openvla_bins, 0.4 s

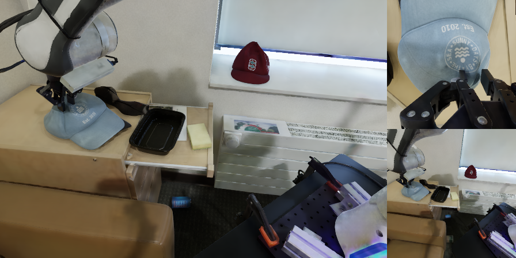R -382 -74 620, -34 63 70, -44 55 -71, 25. Camera 418, 5 -77 -63

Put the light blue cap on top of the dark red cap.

128 128 128 129 128 128 0
